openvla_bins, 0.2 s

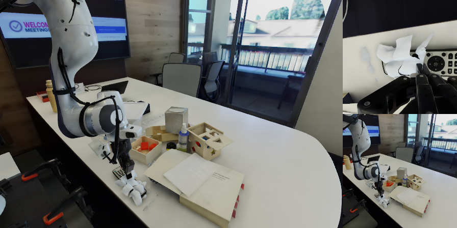R -173 250 690, 15 96 25, -60 -12 79, 2. Camera 594, 0 -90 -43

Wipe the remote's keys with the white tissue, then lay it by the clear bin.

118 124 138 128 128 128 0
